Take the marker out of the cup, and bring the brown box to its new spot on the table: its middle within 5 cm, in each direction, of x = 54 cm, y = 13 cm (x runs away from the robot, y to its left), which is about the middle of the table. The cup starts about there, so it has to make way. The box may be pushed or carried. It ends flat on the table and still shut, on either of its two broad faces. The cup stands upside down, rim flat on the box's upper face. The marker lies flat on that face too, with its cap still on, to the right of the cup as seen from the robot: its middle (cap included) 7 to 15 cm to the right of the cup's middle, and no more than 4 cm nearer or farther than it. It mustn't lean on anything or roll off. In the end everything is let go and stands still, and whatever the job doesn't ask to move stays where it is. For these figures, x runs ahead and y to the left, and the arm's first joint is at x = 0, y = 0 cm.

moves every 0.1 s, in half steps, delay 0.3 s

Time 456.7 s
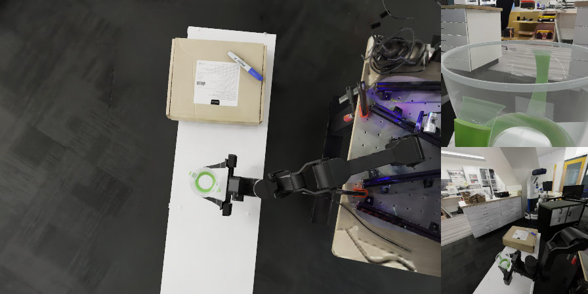C586 R487856246400501508508498600081

R524442548
R523444546500498497500
R515460534
R511474522500498497500
R505488509457498502500
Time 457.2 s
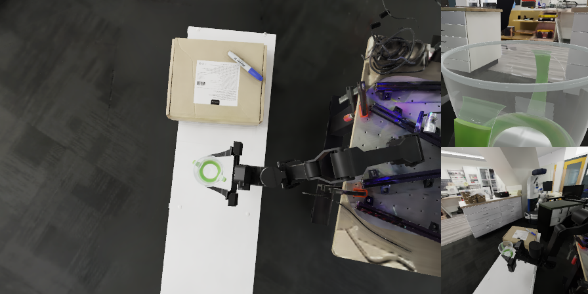C586 R492840255400504507507498600081

R503496503413500505500
R500500500391500508500
R500498500391500508500
R500498500391500508500
R500500500391500508500
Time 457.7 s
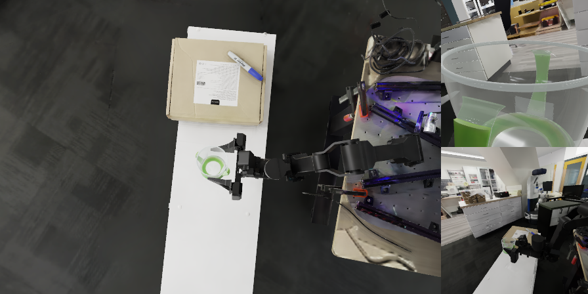C586 R493837258400504506507544589081

R498500501391500508500
R498500501391500508500
R500500500391498508500
R500500500391498508500
R500498500391500508500
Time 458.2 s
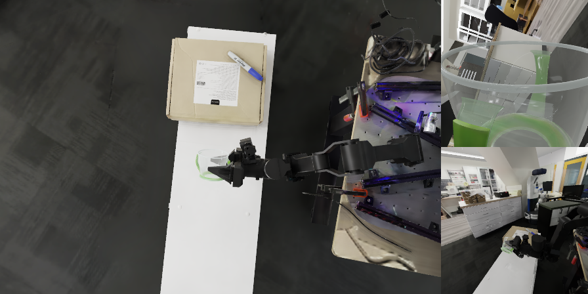C586 R493836256400504506505599516081

R500498500391500508500
R500500500393500506500
R500500503393500506500
R500500500391500508500
R500498500391500508500
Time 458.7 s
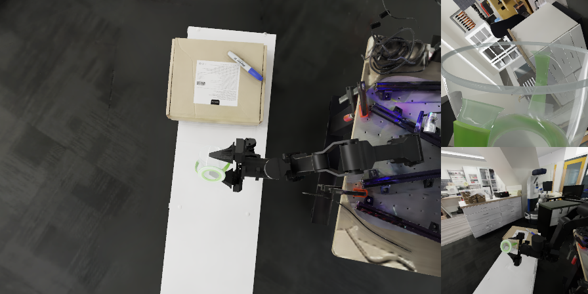C586 R493835257400504507498570429081

R498498501433500504500
R500498500477500501500
hold
hold
hold
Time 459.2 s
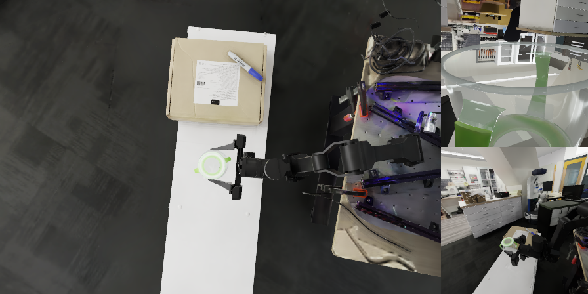C586 R493835257400505507493511401081

hold
R500500513
R506508550500500497500
R518520600501500492500
R532524635500500487500
R552530649496500485500
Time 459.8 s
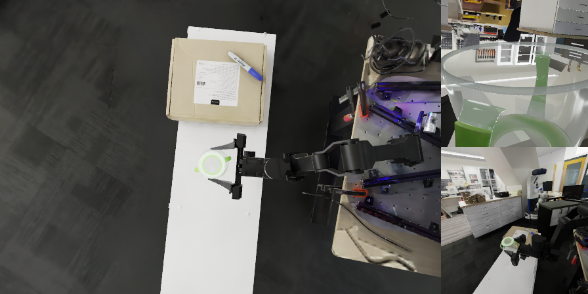C586 R494835261400505508493511401081

R569528651494500487500
R582528638491500486500
R581522612491500489500
R570516580491500492500
R546508545493500495500
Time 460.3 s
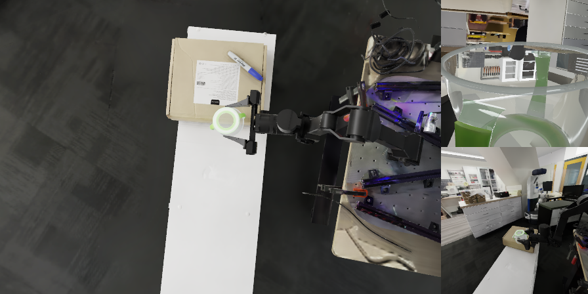C586 R508841296402517508493506400081

R518502516
R503500503
hold
hold
hold
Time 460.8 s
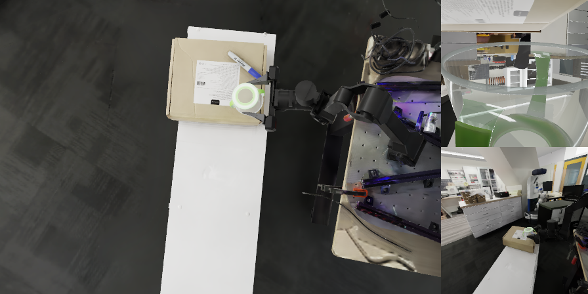C586 R518843307402521507493501400081

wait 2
R498502501
R500506500
R500506500
R498508501
R497508500
R497508500
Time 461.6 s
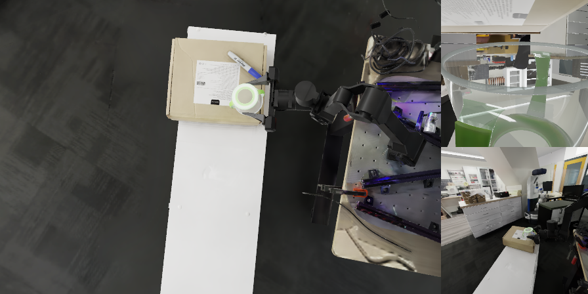C586 R518844307402521507493501400081

R497508500
R498506501
R500506503
R498508501
R498510501
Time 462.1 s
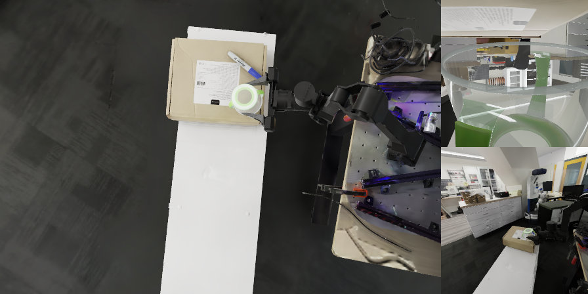C586 R517846307402521507493501400081

R497508503
R498506501
R498506501
R498508501
R498510501
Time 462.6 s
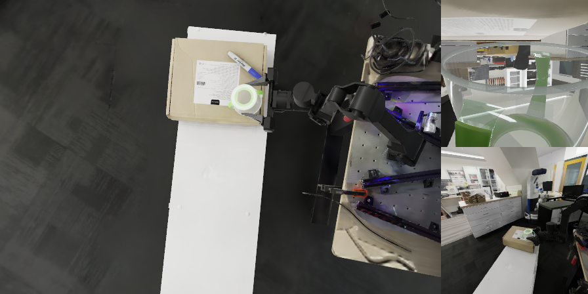C586 R517848307402521507493501400081

R500510500
R500506500
R500504500
R501506502
R501510502
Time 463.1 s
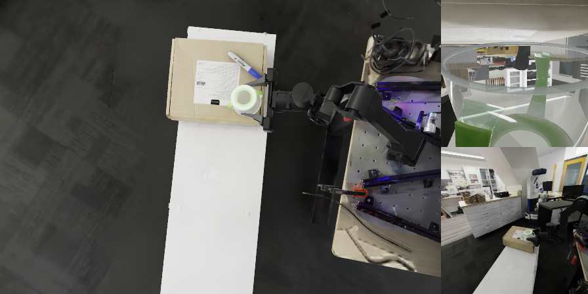C586 R517850307402521507493501400081

R501506502
R503506500
R504510499
R506510500
R506508500
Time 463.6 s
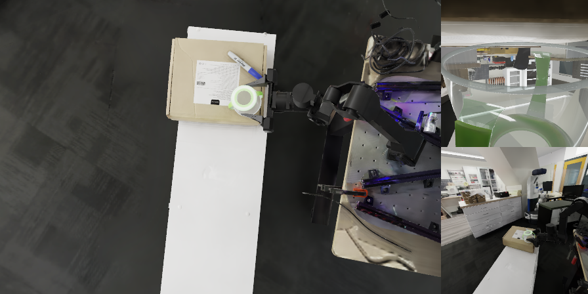C586 R517851307402520507493501400081

R506512500
R503514500
R503514500
R500510500502500499508
R500508500
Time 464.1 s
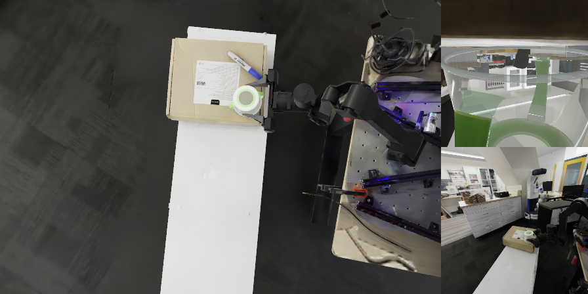C586 R518853307402520507493501400082

R501512502
R500500500
R500500500500500500500
hold
R502504499
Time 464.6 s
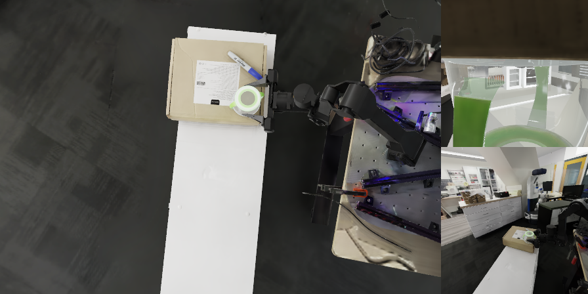C586 R518853307402519507494502400082

hold
hold
R501502502500500500514
hold
hold
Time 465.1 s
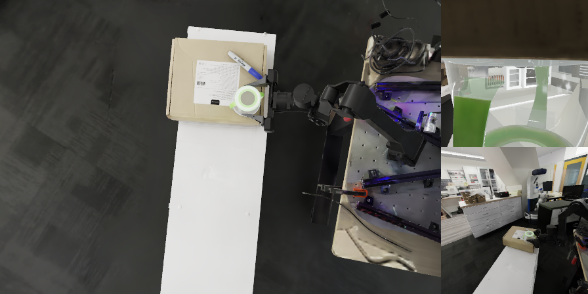C586 R518853307402519507494502400082

hold
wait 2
R502492499
R504486499
R513462500500500497500
R520442499503500495500
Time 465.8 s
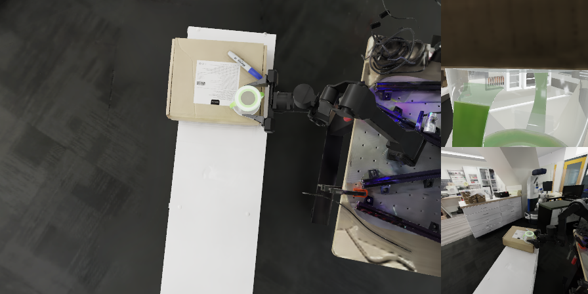C586 R518854307402519507494502400084

R524428498506500492500
R527424501508498488500
R515442503507496481460
R504458505508496475460
R495474507507494471460
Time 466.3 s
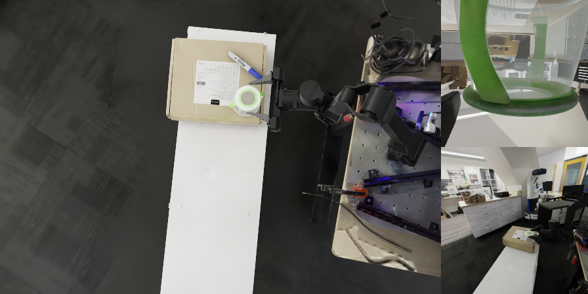C586 R522839307403524507494506400084

R489480509507492468460
R486482512506490466473
R488482510506488466486
R488480510504486468500
R486478509503486466500
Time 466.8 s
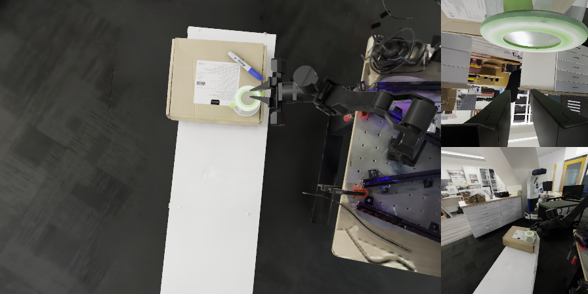C586 R521832309412548502504512401000

R486478512503484466500
R486480512503482466500
R491486508502486475500
R497490505500492482500
R498496501527468495500
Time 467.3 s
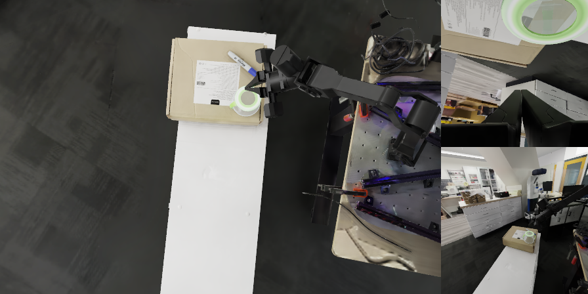C586 R517827311430571493521511403000

R500498500554440505500
R500502500567424509500
R500500503566426510500
R500502500566426510500
R500500500567426512500
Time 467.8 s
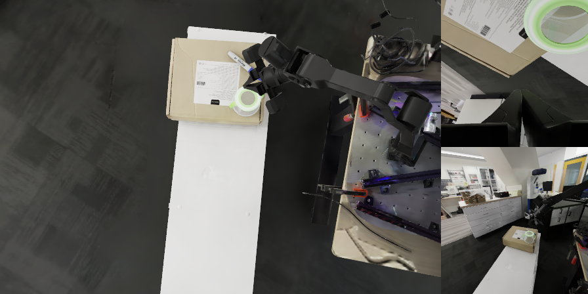C586 R517826311435576490555536424000

R501502502541456505500
R501502502514486501500
hold
hold
hold
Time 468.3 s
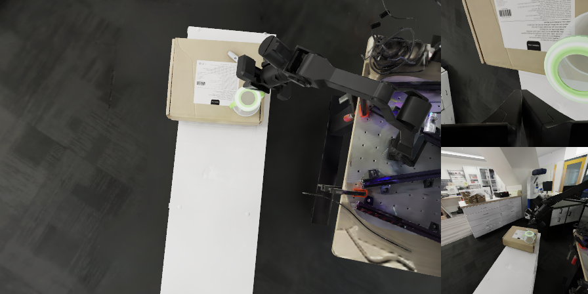C586 R518827311435575489575561476000

hold
R495504507
R482510528508496501500
R467520557517488501500
R456532584524484504500
R453546602529480504500
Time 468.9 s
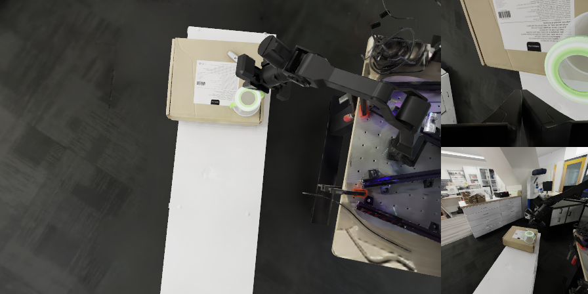C586 R516828313435575489575561477000

R453560615534478503500
R462572626538476502500
R472582625537476500500
R484588618536476499500
R494584604533478499500
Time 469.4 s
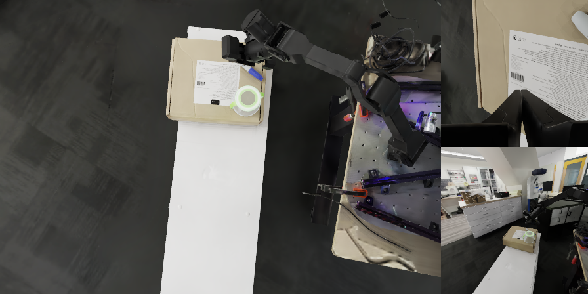C586 R506842339434575497575566507000

R500572587528482500500
R506560563520486499500
R504534539513492500500
R500512516506496500500
hold
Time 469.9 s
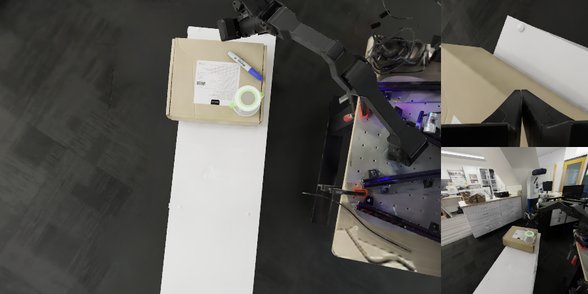C586 R505863363435576504572559537000

hold
hold
hold
R500504494499500498500
R499506490497502497500
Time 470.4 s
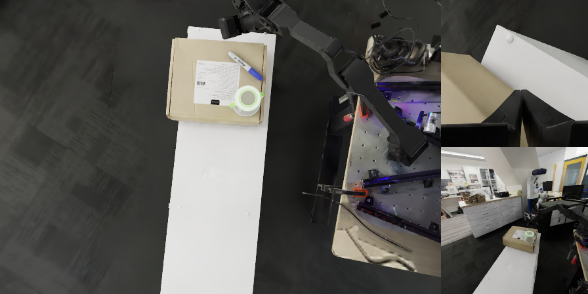C586 R506864365435576504571559539000

R500512482495502494500
R499510477495500494500
R499510474496498495500
R498508473
R500504472497500497500
R500504469495498494500
R501500476496496495500
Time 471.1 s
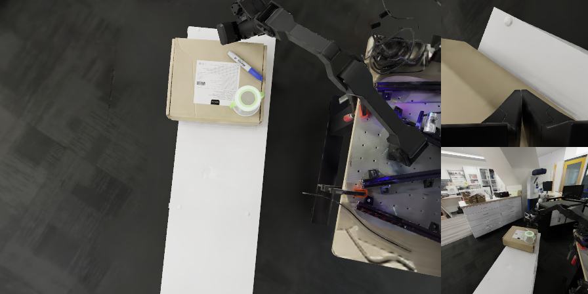C586 R506867359438578502573557537000

R501502473496496495500
R500504469495496494500
R500504469495496494500
R501504467493494495500
R502506465493494495500
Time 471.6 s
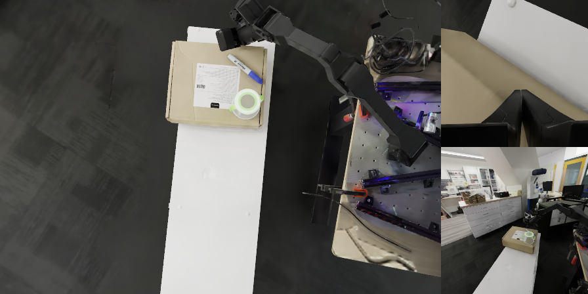C586 R506866354441581499575555537000

R500504469496496495500
R499504467496496495500
R501502467495494494500
R503504469495496494500
R500502469497496497500
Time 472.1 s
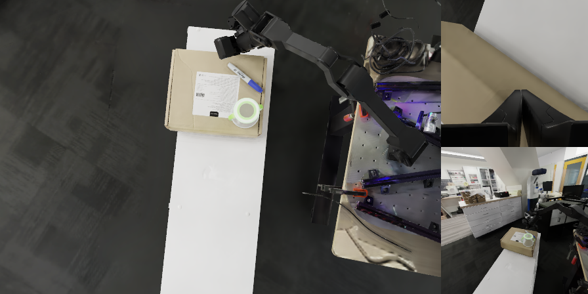C586 R506866347444583494575554538000

R500506466497494497500
R500504469499494498500
R500502469
R501502467500496500500
R499504467497494500500
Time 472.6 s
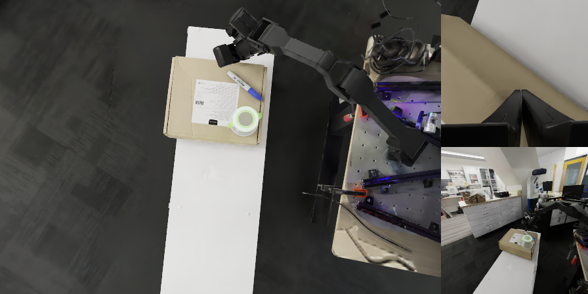C586 R506866341447584491576552539000

R500504469497494500500
R501502467499494498500
R501504467
R499504467500494500500
R500504469
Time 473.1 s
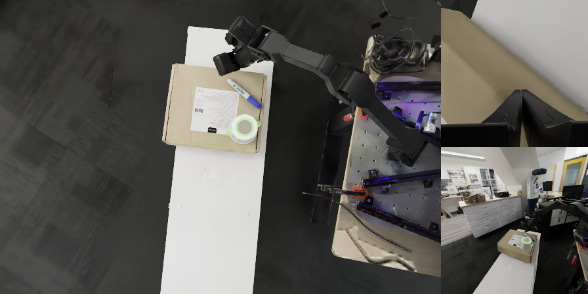C586 R506866333447584488574552542000

R500502469500494500500
R501504467499494498500
R500504466499494498500
R500502469
R501504467499494498500
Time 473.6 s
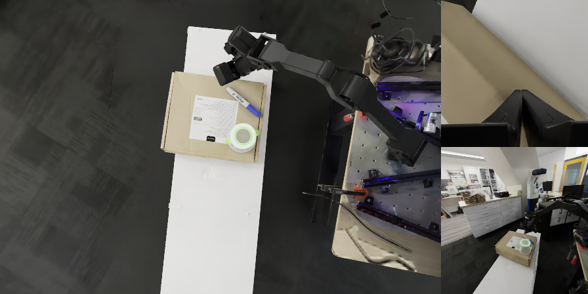C586 R506866327448584487572552545000

R501504467499494498500
R503504469499494498500
R503502469498494501500
R501504467498494501500
R500504469
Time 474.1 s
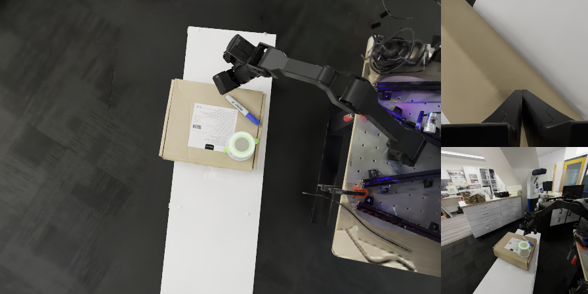C586 R506866320449584484571552548000

R501504467499494498500
R501504467499492498500
R501502470500494500500
R501502467500494500500
R501502467499494498500
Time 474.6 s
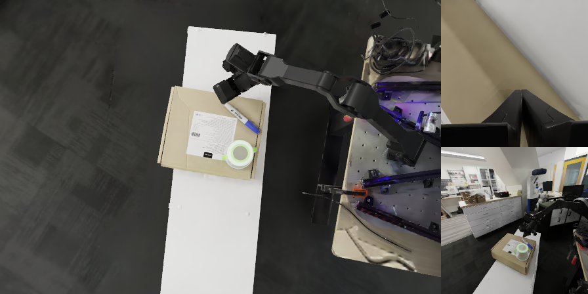C586 R507866314449584482568552551000

R500504469499494498500
R500502469500494500500
R503502466500494500500
R503504469499494498500
R501502467499494498500
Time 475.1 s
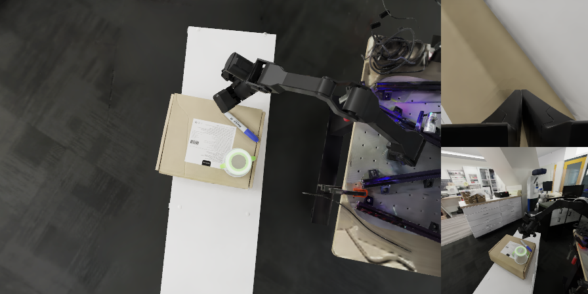C586 R507866307450584480566552554000

R501502467499494498500
R500502469500492500500
R501502470500494500500
R501502467500494500500
R502504472499494498500
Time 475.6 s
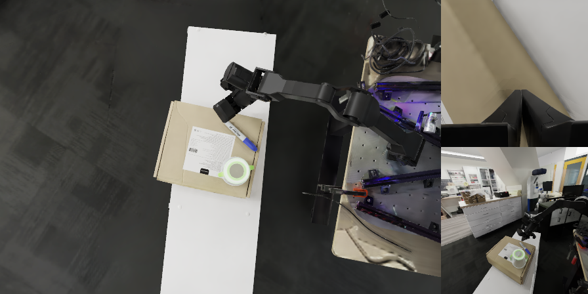C586 R507866300451584478563552557000

R504502476
R502502480499496498500
R504490492
R504478505
R513456515500500500540
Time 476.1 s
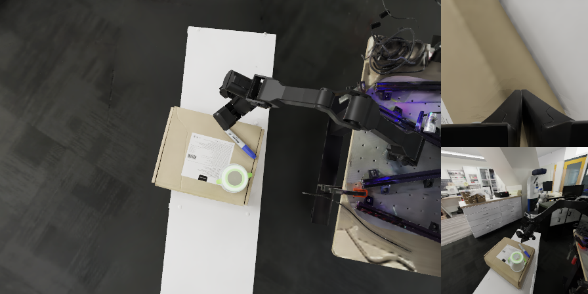C586 R507866295452584476561552560000

R519438523501500502540
R533428527503500500540
R541424521502500499540
R537438516502500499538
R526454512503500500525
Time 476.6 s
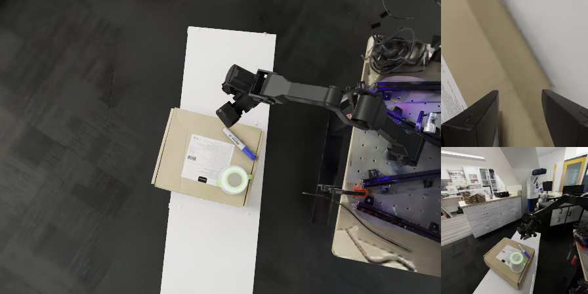C586 R511854298452584475561552560048

R514478507
R504492502
hold
hold
hold
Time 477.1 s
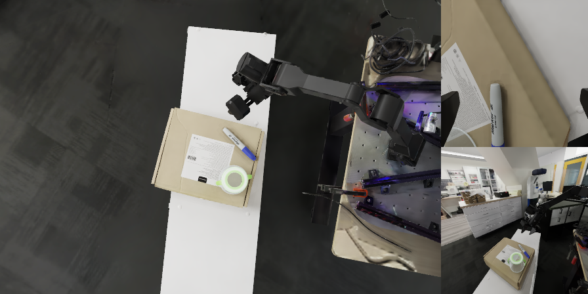C586 R516844301452585477561551561085

hold
hold
hold
hold
hold
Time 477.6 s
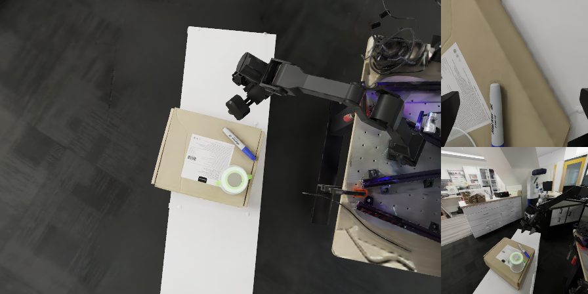C586 R516844301452585477561551561085

hold
hold
hold
hold
hold
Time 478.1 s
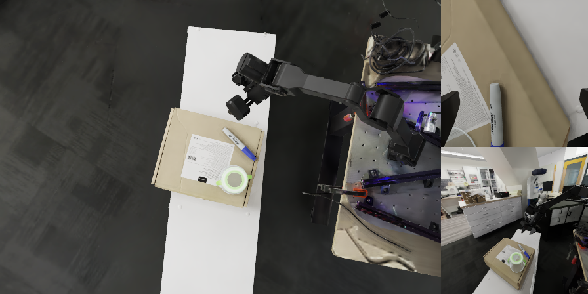C586 R516844301452585477561551561085

done
